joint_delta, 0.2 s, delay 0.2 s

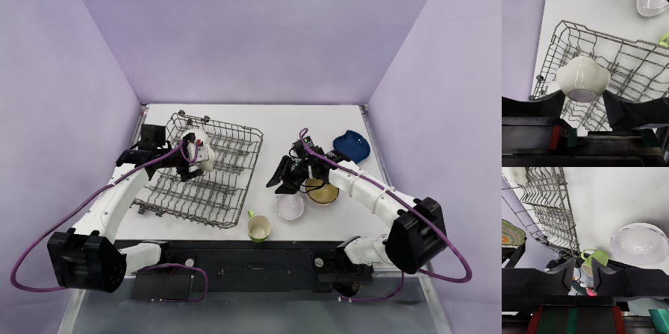R joints 29 81 58 -39 -21 57, 231 -71 147, 21 53 -82, -30 -76 -57, 37. L joints -6 72 58 -38 40 66, 309 188 195, 40 -70 -60, -91 -21 -37, 82. Camera -111 12 857, 51 0 -86, 0 -100 0

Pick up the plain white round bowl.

R547585591381608489501 L535570562362392610487
